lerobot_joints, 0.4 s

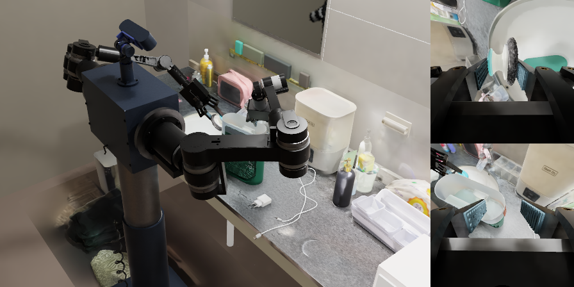R joints 9 47 -102 82 57 23, 511 -80 298, 50 41 -76, 64 -77 0, 61. L joints 18 19 -90 61 -39 -39, 558 289 130, 44 -54 -72, -47 55 -69, 43. Camera -590 -1270 1310, 49 67 -56, 81 -59 0
{"right_j1.pos": 8.6, "right_j2.pos": 46.6, "right_j3.pos": -102.0, "right_j4.pos": 82.5, "right_j5.pos": 56.6, "right_j6.pos": 23.1, "right_grip.pos": 73, "left_j1.pos": 18.3, "left_j2.pos": 18.9, "left_j3.pos": -89.8, "left_j4.pos": 61.5, "left_j5.pos": -38.7, "left_j6.pos": -38.8, "left_grip.pos": 51}

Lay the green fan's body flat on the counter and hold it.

{"right_j1.pos": 7.8, "right_j2.pos": 46.9, "right_j3.pos": -101.7, "right_j4.pos": 81.7, "right_j5.pos": 56.3, "right_j6.pos": 23.1, "right_grip.pos": 65, "left_j1.pos": 24.4, "left_j2.pos": 24.1, "left_j3.pos": -84.6, "left_j4.pos": 59.6, "left_j5.pos": -33.5, "left_j6.pos": -34.0, "left_grip.pos": 39}
